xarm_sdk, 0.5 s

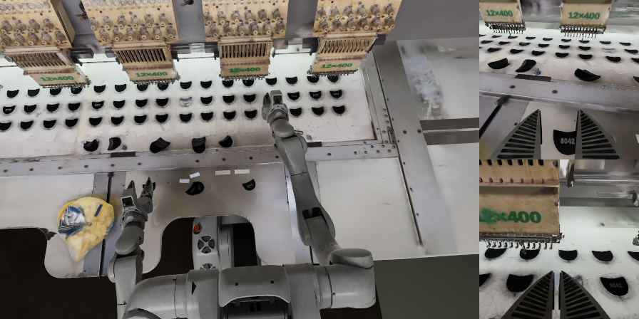R 752 -147 69, 84 2 -54, 3 -100 1, 8. L 396 392 53, 81 11 -57, 14 -99 1, 56. Camera 32 26 1214, 35 -2 -94, -6 -100 0
right.set_servo_cartesian([752.3, -147.2, 68.8, 179.2, -57.4, 2.2])
right.set_gripper_position(54)
left.set_servo_cartesian([396.2, 391.5, 53.4, 179.0, -55.1, 9.0])
left.set_gripper_position(396)

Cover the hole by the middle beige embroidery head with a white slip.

right.set_servo_cartesian([780.3, -169.8, 31.5, 179.9, -57.7, 0.4])
right.set_gripper_position(37)
left.set_servo_cartesian([396.4, 391.4, 53.4, 179.0, -55.1, 9.1])
left.set_gripper_position(402)
